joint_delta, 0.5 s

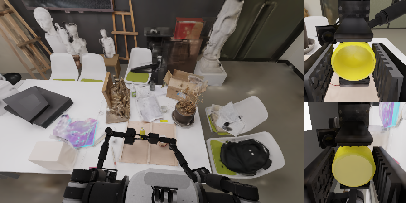R joints -72 105 75 -47 92 71 -23, 478 157 224, 0 100 6, 0 6 -100, 30. L joints -99 -91 91 -88 -85 89 82, 478 171 225, -1 -100 -7, -100 1 0, 30. Camera -55 58 1410, 63 3 -78, 8 -100 3

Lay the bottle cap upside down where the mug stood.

R502501501503500499499516 L500500500500500501500491
